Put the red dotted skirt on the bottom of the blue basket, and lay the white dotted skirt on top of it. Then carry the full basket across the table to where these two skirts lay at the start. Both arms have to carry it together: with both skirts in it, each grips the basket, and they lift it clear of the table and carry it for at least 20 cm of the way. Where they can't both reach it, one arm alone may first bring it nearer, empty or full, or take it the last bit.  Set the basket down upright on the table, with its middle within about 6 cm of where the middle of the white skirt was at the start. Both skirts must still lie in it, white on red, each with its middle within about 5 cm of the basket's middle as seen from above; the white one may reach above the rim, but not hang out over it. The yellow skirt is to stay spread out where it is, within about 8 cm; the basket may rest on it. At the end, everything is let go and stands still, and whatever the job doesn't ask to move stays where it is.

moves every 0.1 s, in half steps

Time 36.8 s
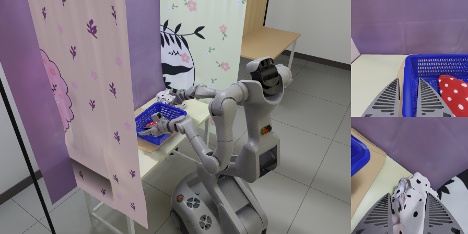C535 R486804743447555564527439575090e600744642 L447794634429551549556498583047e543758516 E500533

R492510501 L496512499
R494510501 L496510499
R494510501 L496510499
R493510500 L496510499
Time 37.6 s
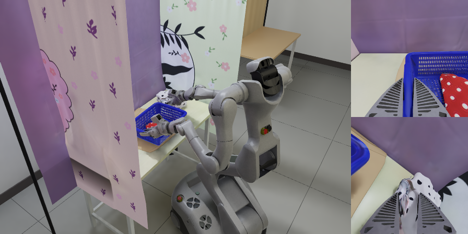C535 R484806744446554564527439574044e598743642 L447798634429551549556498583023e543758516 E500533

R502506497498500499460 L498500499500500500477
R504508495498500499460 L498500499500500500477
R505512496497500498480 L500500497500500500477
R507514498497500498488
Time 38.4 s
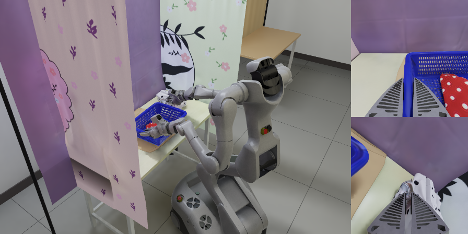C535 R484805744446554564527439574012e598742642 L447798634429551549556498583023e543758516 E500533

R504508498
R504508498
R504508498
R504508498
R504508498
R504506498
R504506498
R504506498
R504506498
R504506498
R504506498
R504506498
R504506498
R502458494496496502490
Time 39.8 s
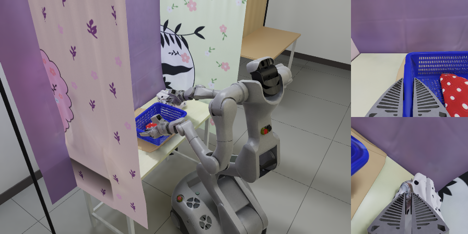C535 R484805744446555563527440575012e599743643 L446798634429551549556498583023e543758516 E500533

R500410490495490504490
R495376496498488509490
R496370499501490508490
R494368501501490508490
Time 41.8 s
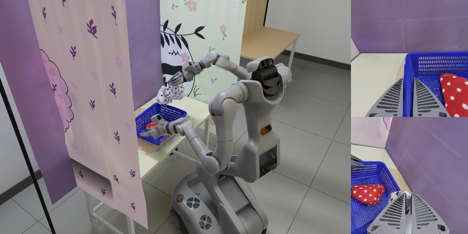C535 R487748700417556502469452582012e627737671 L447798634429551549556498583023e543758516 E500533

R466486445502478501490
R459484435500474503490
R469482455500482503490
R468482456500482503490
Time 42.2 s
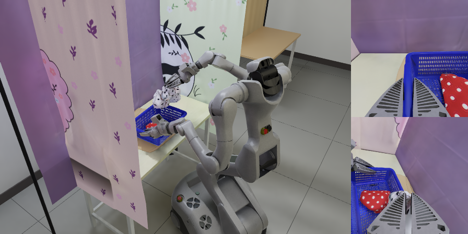C535 R481748690418556489458453578012e622735672 L447798634429551549556498583023e543758516 E500533

R463486443499478502490
R458484432499474502490
R469482455500482503490
R471494459503482502490
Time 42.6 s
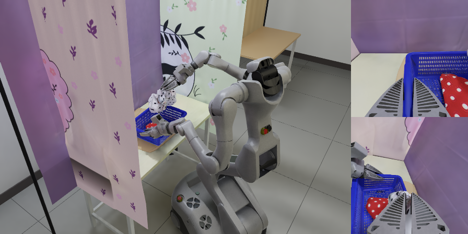C535 R476748679421557477447455572012e616733671 L447798634429551549556498583023e543758516 E500533

R468512446503478500490
R463514435503474500490
R472500460503484502490
R484518481505490504490
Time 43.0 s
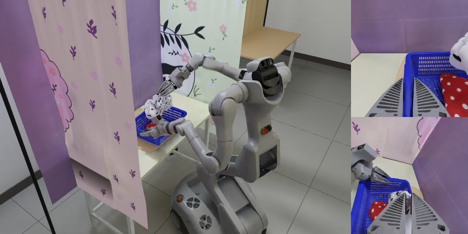C535 R471753670425558467437456564012e611731670 L447798634429551549556498583023e543758516 E500533

R491548486507490500490e503500502
R492566487510488500490e502500501
R493532500508492503490
R500532497506496502490
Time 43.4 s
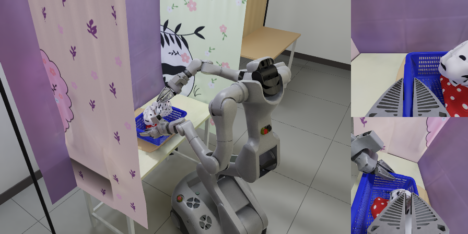C535 R471764668428560465433455559012e612732669 L447798634429551549556498583023e543758516 E500533

R506550489506496499490
R511566486506496499490
R517560483502498497490
R527554477
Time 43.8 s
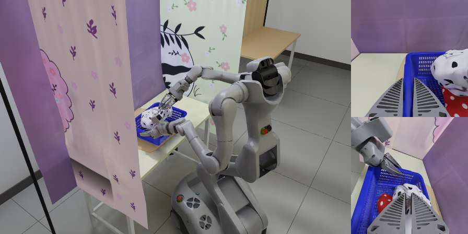C535 R473775665430562464431455557012e614735668 L447798634429551549556498583023e543758516 E500533

R524546478500498497490
R515530486
R511520488
R512520487500498500490
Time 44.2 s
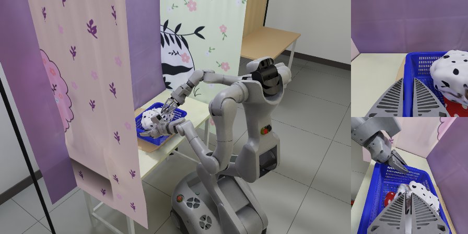C535 R478782662431563463430458558012e618739666 L447798634429551549556498583023e543758516 E500533

R512522487
R509518487
R507514488500498500490
R504510491
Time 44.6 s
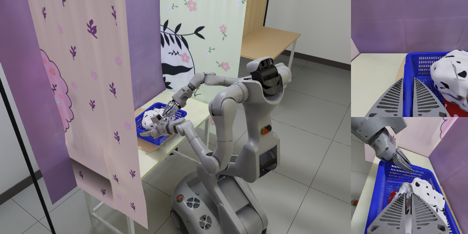C535 R480786660432563463430459558012e620740666 L447798634429551549556498583023e543758516 E500533

R503508492
R504508491
R504508491
R504508491
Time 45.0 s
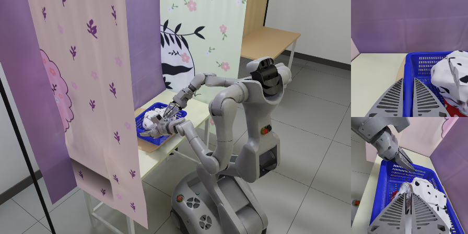C535 R481788659432563462430460558012e621741665 L447798634429551549556498583023e543758516 E500533

R502506494
R500504497
hold
hold
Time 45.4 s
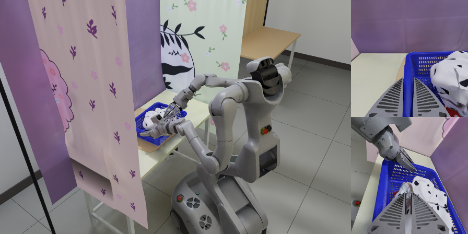C535 R481788658432563462429460558012e621742665 L447798634429551549556498583023e543758516 E500533

hold
hold
hold
hold
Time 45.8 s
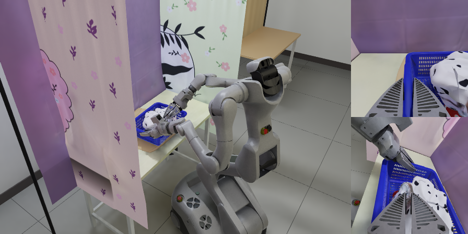C535 R481789658432563462429459558012e621742665 L447798634429551549556498583023e543758516 E500533

hold
hold
R500498500498500499531
R500498500498500499531
R500498500500500500524
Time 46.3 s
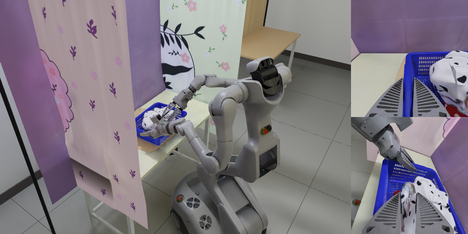C535 R481789658433563462429459558039e621742665 L447798634429551549556498583023e543758516 E500533

hold
hold
hold
hold
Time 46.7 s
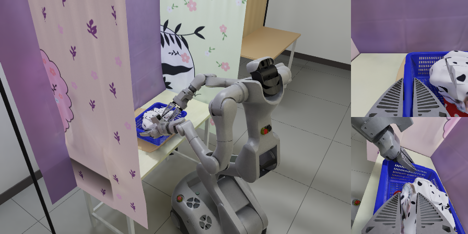C535 R481789658433563462429459557041e621742665 L447798634429551549556498583023e543758516 E500533

hold
hold
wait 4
R506460519494514498519
R512422538489528494519
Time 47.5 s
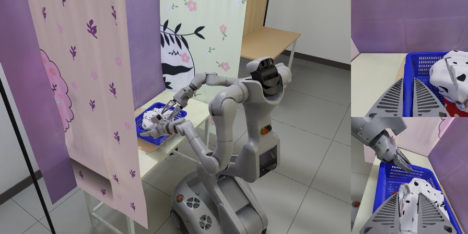C535 R482783661431563465433461563053e623742665 L447798634429551549556498583023e543758516 E500533

R517434547490534497516
R518460543490534500508
R520484540489536502505
R522492538489536504500
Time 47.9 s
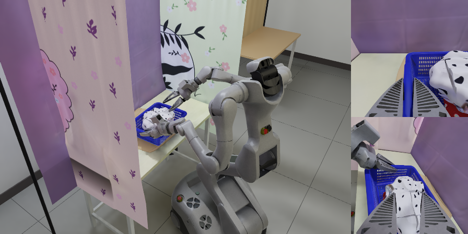C535 R484773671422560480452465581065e628744665 L447798634429551549556498583023e543758516 E500533

R524504535489536504500
R522512534489534504500
R519516531489534504495
R517516530489536504495
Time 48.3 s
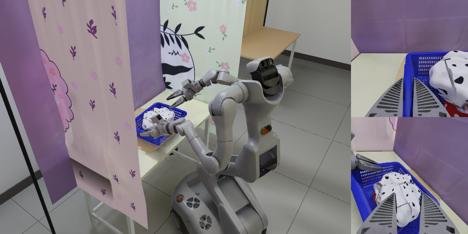C535 R488773681417556498477469592062e633751657 L447798634429551549556498583023e543758516 E500533

R517514530489536504494
R518514533491536506500
R518514533491536506500
R516516532490536507500
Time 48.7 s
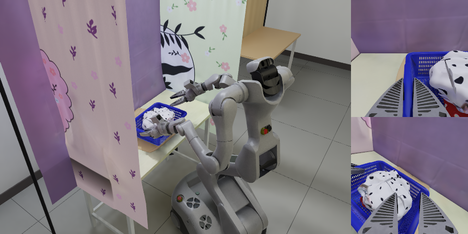C535 R492775689416552517503474596058e632757645 L447798634429551549556498583023e543758516 E500533

R515516531488534506494
R516520529485534507494
R512522531484534508500e470518413
R511528526484534508500
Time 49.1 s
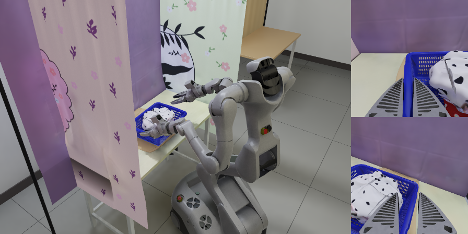C535 R495777696419550531525481595051e628761632 L447798634429551549556498583023e543758516 E500533

R506540519481532509500
R504546518478530509500
R497554515481524509494
R490556510485518507494
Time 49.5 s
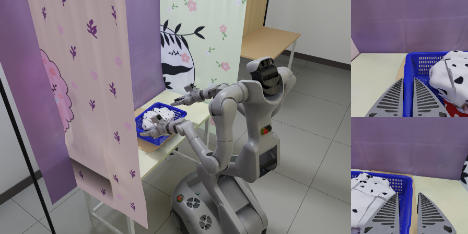C535 R495786701424550542546496588047e622761617 L447798634429551549556498583023e543758516 E500533

R488550509489514504500
R493528502493508502500
R493522500497502500495
R492526504500500500495
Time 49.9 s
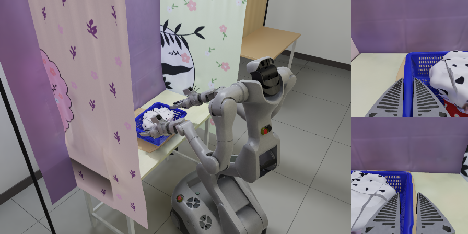C535 R493793702426551543550500586041e619760613 L447798634429551549556498583023e543758516 E500533

R492526504
R492518504
R493514502
R493510502
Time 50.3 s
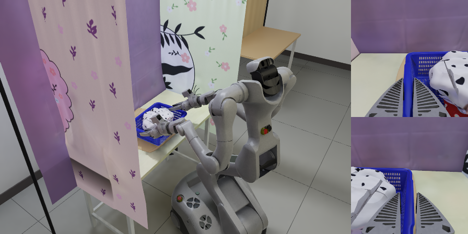C535 R492797702426551543550500586040e619760613 L447798634429551549556498583023e543758516 E500533

R495508504
R495508504
R495508504
R496506502
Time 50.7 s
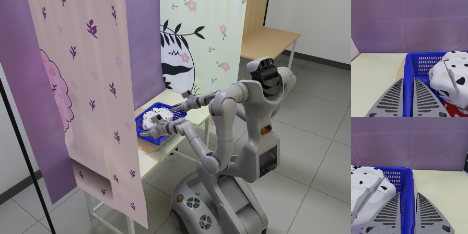C535 R492799703426551543550500586040e619760613 L447798634429551549556498583023e543758516 E500533

R496502502499500502460
R499500502499500502460
R497498500499500502477
R497498500502500501478
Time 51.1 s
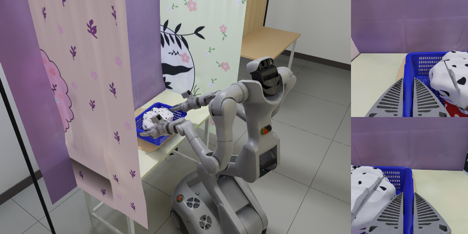C535 R491799703426551543551500586023e619760613 L446798634429551549556498583023e543758516 E500533

R498498499502500501478e505502506
hold
hold
hold
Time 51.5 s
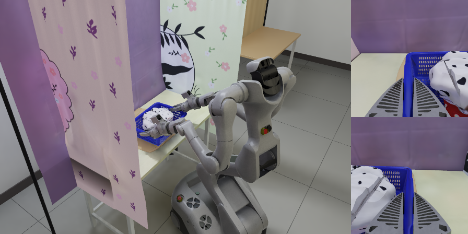C535 R491799703426551544551500586023e619760614 L446798634429551549556498583023e543758516 E500533

hold
R497476500 L500476500
R497454500 L500454500
R499438502 L499440504
R500438503 L501440506
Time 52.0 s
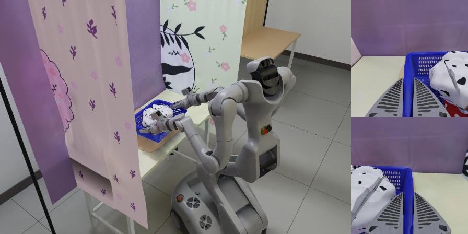C535 R492791703426551543550500586023e618759615 L446790634429551549556499583023e542758517 E500533

R498460503 L499462504
R496482502 L500484503
R500496500
hold
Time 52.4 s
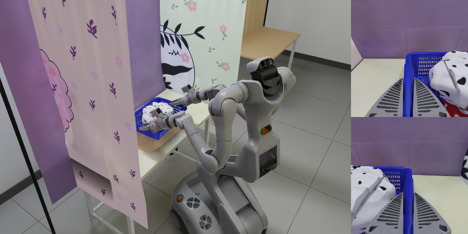C535 R491788703425551544551500586023e617759616 L446786634429551549556499583023e542759519 E500533

hold
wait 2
R505498526500502500490 L502500531
R512498554500504500490 L502500561500504500490
R512498564499506502490 L500498574500506500490
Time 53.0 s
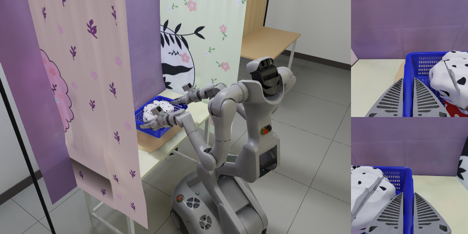C535 R493788708427551545552499585023e616759618 L447787640430551549557498582023e540760523 E500533

R511496563 L498496573500506500490
R511496566499504502490 L500496574
R512494564500504500490 L500496574500504500490
R511494563500506500490 L498494573500506500490
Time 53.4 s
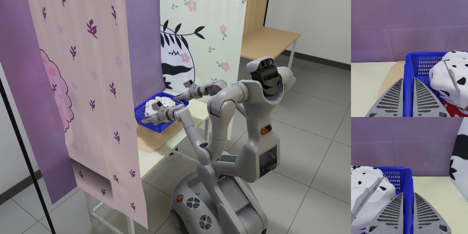C535 R496788722429551548555500583023e614757625 L448787656432552552560498580023e534761536 E500533

R510496564 L498494573
R511496563500504503490 L500496574500504503490
R511494566500506503490 L500494577502506501490
R510494564 L499494576
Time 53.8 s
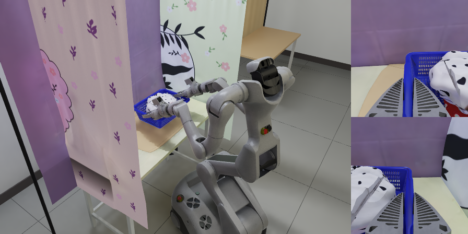C535 R499789733430551550558500581023e613756631 L448787668434552554563499578023e530761545 E500533

R510490564502504501490 L499492576502504501490
R511490566502504501490 L499492576502506501490
R510492564499506502490 L499492576
R510492564 L500492574502504501490
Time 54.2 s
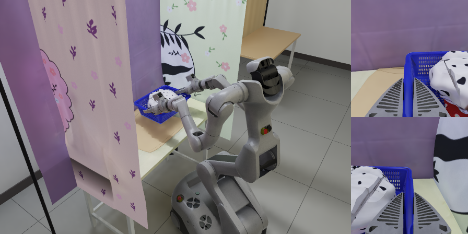C535 R502789748432552553561500579023e611752639 L449787685436552557566499575023e525758558 E500533

R510490564500504503490 L499490576502504501490
R511492566500504503490 L499490579502506501490
R510492564500506503490 L499490576
R510492564 L499490576502504501490
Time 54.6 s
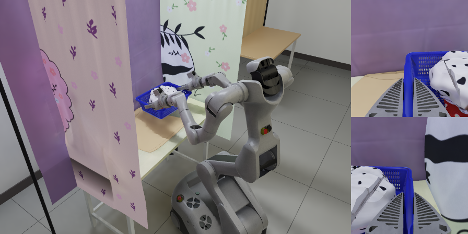C535 R505789760434551555564500577023e609749646 L450787699438552559568499573023e521754568 E500533

R511492566500504503490 L501490580502506501490
R511492566500506503490 L500490577502506501490
R508506553 L500506564
R506518542 L500518550
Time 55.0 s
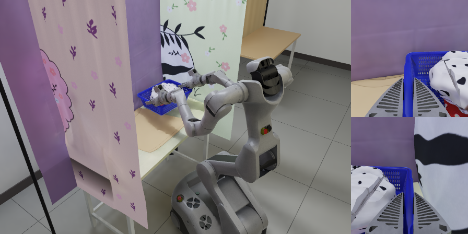C535 R507791772436551557566499575023e607744651 L450789712440552561571499571023e519750578 E500533

R505522531499502502490 L500522537502502501490
R502512521 L497512528
R499512512 L497510515
R498516503 L497512508
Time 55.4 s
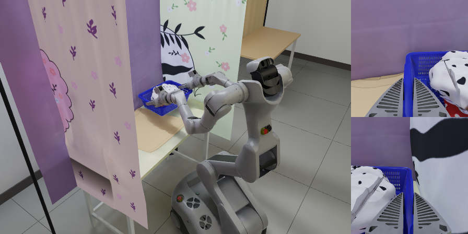C535 R508795775436551558567499574023e606742654 L450793716441552561571499570023e518748581 E500533

R499516502 L496514505
R497514500 L498510503
R497510500 L496508502
R497508500 L496506502
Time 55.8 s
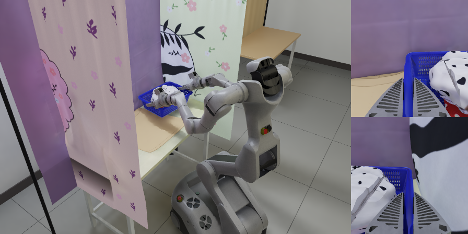C535 R508798775436551558567499575023e606742654 L450796717441552561571498570023e518748581 E500533

R498510499 L498508503
R498510499 L498508503
R498508499 L497504500
R497504498
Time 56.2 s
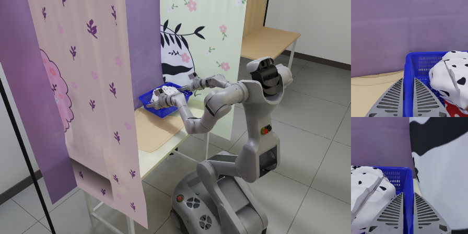C535 R508799776436551558567499574023e606742654 L450798717441552561571498570023e518748581 E500533

hold
hold
hold
hold
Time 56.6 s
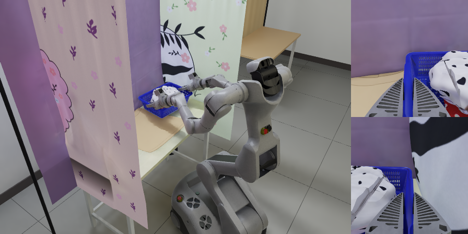C535 R508799776436550558567499574023e606742654 L450798717441552561571499570023e518748581 E500533

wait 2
R498502499499502502514
R498502499499502502514
R500502497499500502513
hold
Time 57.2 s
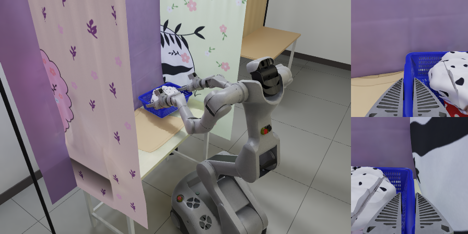C535 R507799775436550558567500574035e606742654 L450798717440552562571499570023e518748581 E500533

R503502500
R502502501
hold
R513464490
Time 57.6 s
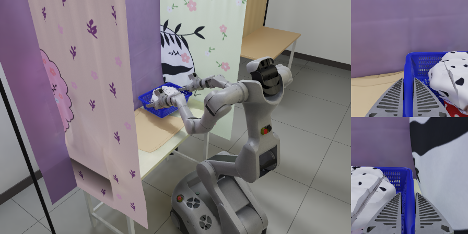C535 R508798775436550558567500574035e606743653 L450798717440552561571499570023e518748581 E500533

R523424479
R530424455502498501515
R533440435503498502515
R535454422503498502524
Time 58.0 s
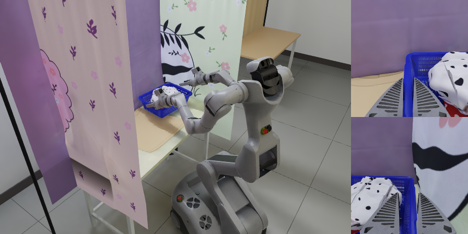C535 R513782766434547558566500575052e613750647 L450798717440551561571499570023e518748581 E500533

R536458417502500504518
R522482449500500503509
R508504479
R502506497
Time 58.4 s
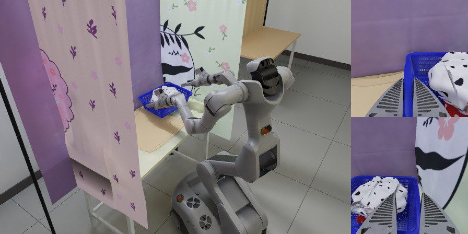C535 R516778758433546559566500575065e617755641 L450798717440551561571499570023e519748581 E500533

hold
hold
L518498503500492500490
L532496504500484500490
L540496507501484498490
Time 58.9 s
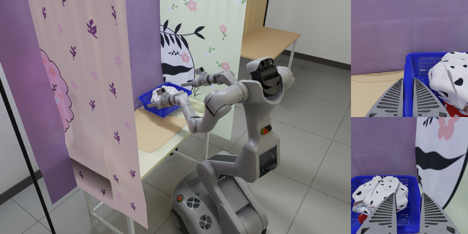C535 R517778758433546558566500575065e617755641 L453797717436551557566499575023e522748584 E500533

L530496507501492498490
L522498511500496500490
L516500512500496500490
L518500513
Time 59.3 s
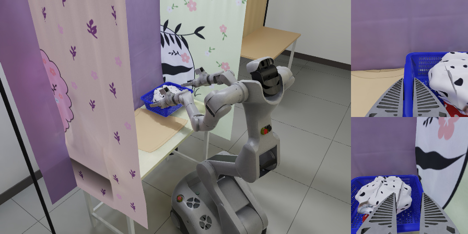C535 R517778758433546558566500575065e617755641 L457797718433552554562499578023e526748587 E500533

L514500511500498500490
L513500509
L513500509500498500490
L513502509
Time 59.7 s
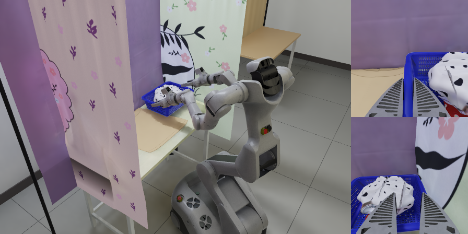C535 R517778758433546558566500575065e617755641 L459798719432551553561499579023e527747589 E500533

L513502509500498500490
L510502507
L506500505
L503500502
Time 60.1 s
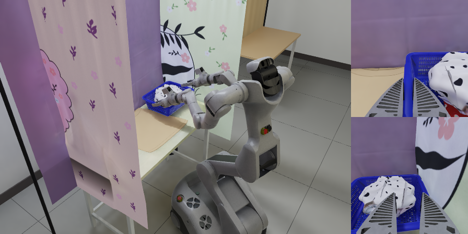C535 R517778758433546558566500575065e617755641 L460798720432551552560499580023e528746591 E500533

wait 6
L502502501500500500514
L502502501500500500514
L500502500500500500513
hold
